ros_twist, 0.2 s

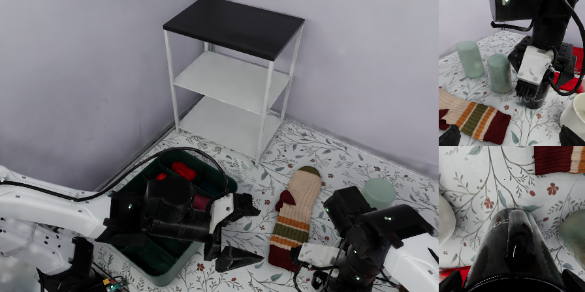R 270 -77 102, 2 -1 -100, 99 10 1, 93. L 232 104 188, 53 -80 -27, -84 -55 0, 91. Camera -49 -8 755, 56 38 -73, 56 -83 0

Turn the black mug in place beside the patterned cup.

right_twist: {linear: {x: 0.000, y: -0.004, z: -0.002}, angular: {x: 0.00, y: 0.00, z: 0.00}}
right_gripper: {position: 0.095}
left_twist: {linear: {x: 0.000, y: 0.000, z: 0.000}, angular: {x: 0.00, y: 0.00, z: 0.00}}
left_gripper: {position: 0.092}
